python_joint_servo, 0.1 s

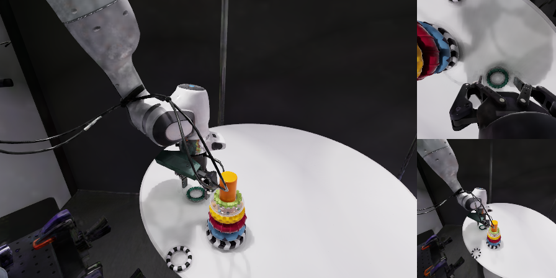R joints -10 28 4 -129 -5 157 -14, 533 -60 12, 0 0 -100, -20 98 0, 88. Camera 193 -486 503, 60 64 -48, 73 -68 0
arm.servo_j([-0.183, 0.484, 0.061, -2.244, -0.080, 2.734, -0.244])
arm.gripper.move(0.088)

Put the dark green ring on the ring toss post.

arm.servo_j([-0.185, 0.492, 0.065, -2.238, -0.084, 2.736, -0.237])
